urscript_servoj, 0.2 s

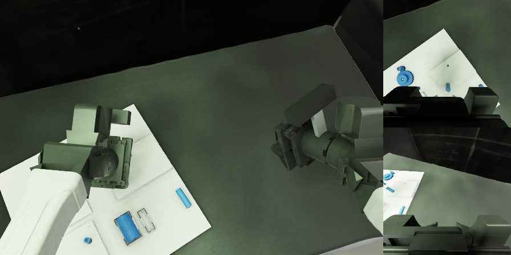R joints -13 73 49 -21 -25 -23, 331 -268 134, 72 27 -64, 35 -94 0, 48. L joints -22 109 87 -47 0 0, 370 101 89, 33 -12 -94, -37 -93 -1, 39. Camera 140 -7 754, 41 -12 -90, -29 -96 0
servoj([-0.2267, 1.2696, 0.8548, -0.3730, -0.4372, -0.3949]) # right
rq_move(90) # right
servoj([-0.3862, 1.8947, 1.5111, -0.8237, -0.0077, -0.0059]) # left
rq_move(121) # left

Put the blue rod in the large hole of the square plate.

rq_move(91) # right
servoj([-0.4020, 1.9277, 1.5320, -0.8258, -0.0005, -0.0078]) # left
